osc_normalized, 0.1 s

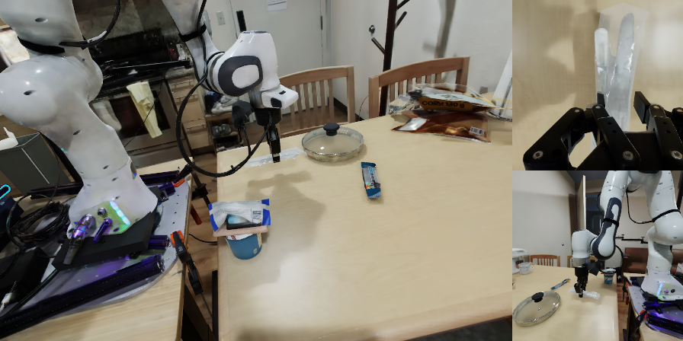R 423 103 69, 1 0 -100, 6 100 0, 42. Camera 316 -581 475, 5 84 -54, 97 -17 -17

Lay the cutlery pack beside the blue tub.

[-0.007, -0.016, 0.094, 0.000, 0.000, 0.000, 0.95]
